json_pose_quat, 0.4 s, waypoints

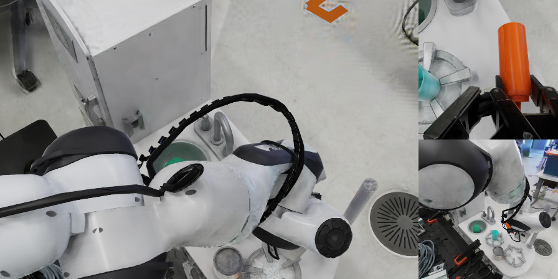R 692 -54 65, 23 53 -82, 93 -37 1, 35. Camera 290 -349 1124, 29 43 -86, 83 -56 0
{"arm": {"position": [0.692, -0.054, 0.065], "rotation": [0.164, -0.789, -0.535, -0.255], "gripper": 0.035}}

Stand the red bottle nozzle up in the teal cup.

{"arm": {"position": [0.675, -0.019, 0.170], "rotation": [0.169, -0.788, -0.537, -0.249], "gripper": 0.000}}
